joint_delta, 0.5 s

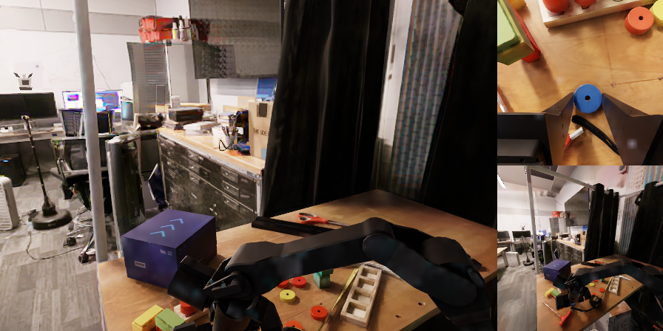R joints 30 119 95 -49 21 49, 436 178 19, 42 -17 -89, -38 -93 0, 33. Camera 51 462 506, 71 -65 -27, -68 -73 -2

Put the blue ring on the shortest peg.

R486492538460495486494
